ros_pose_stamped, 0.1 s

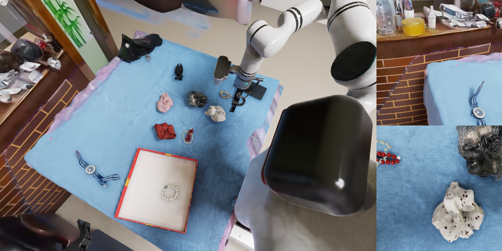R 199 -308 115, -1 0 -100, 21 -98 -1, 63. L 427 332 231, 79 -20 -57, -24 -97 1, 64. Camera 198 121 756, 18 -36 -92, -89 -46 0
right_pose: {position: {x: 0.1989, y: -0.3081, z: 0.1152}, orientation: {x: -0.994, y: -0.107, z: 0.006, w: 0.003}}
right_gripper: {position: 0.0628}
left_pose: {position: {x: 0.4268, y: 0.3320, z: 0.2311}, orientation: {x: 0.880, y: -0.106, z: 0.458, w: 0.060}}
left_gripper: {position: 0.0642}

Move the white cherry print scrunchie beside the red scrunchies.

right_pose: {position: {x: 0.1897, y: -0.2998, z: 0.1170}, orientation: {x: -0.993, y: -0.115, z: 0.012, w: 0.000}}
right_gripper: {position: 0.0642}
